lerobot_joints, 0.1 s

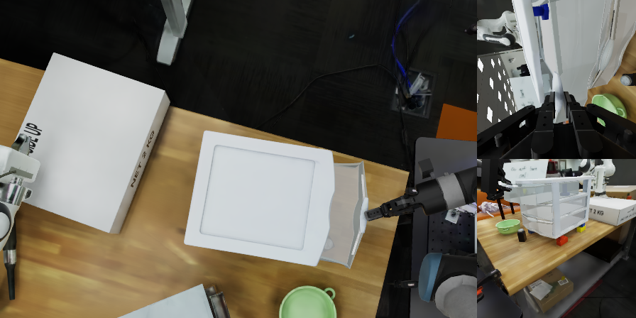R joints -261 -118 142 -62 -30 -47, 364 -72 295, 80 52 -31, -34 -4 -94, 13. Camera 642 76 1491, 5 -15 -99, -96 -28 -1
{"j1.pos": -261.2, "j2.pos": -117.9, "j3.pos": 141.5, "j4.pos": -61.7, "j5.pos": -29.7, "j6.pos": -46.9, "grip.pos": 15}

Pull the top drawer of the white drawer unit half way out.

{"j1.pos": -267.9, "j2.pos": -119.7, "j3.pos": 141.3, "j4.pos": -53.7, "j5.pos": -35.1, "j6.pos": -54.1, "grip.pos": 0}
